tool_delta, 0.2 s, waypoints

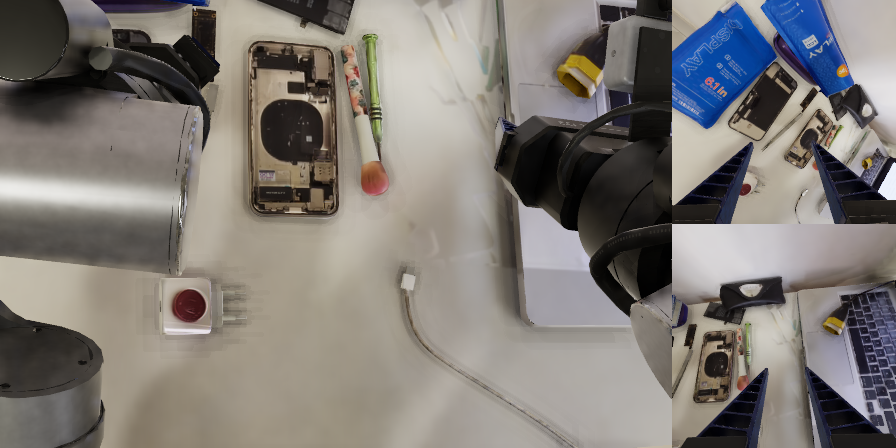R 315 591 238, -3 76 65, 100 4 0, 45. L 26 602 219, 15 88 44, 64 -43 64, 74. Camera 708, 26 94 24, 96 -26 0

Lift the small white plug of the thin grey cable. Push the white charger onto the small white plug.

R475488498499497500500 L481487504507495483500
